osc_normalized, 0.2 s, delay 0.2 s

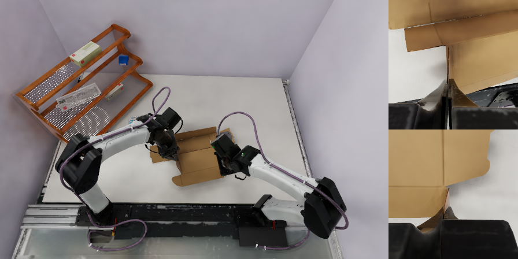R 176 -161 68, 41 10 -91, 26 -97 1, 1. L 217 36 86, 12 -31 -94, 23 -91 33, 2. Camera -184 1 969, 52 -4 -85, 0 -100 5

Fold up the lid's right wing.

[0.000, 0.000, 0.000, 0.008, 0.001, 0.011, 1.00, 0.000, 0.000, 0.000, 0.000, 0.000, 0.000, 1.00]
